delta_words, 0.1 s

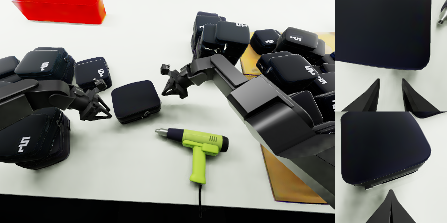R -11 495 367, -73 68 -8, -5 7 100, 0. L -226 497 276, 57 82 6, 42 -23 -88, 34. Base. Camera 547, 0 87 50, 100 0 0

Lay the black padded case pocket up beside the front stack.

R left 3 up 1 near 1 tipaway 0 L right 6 away 1 tipaway 0 open 1 B500500500
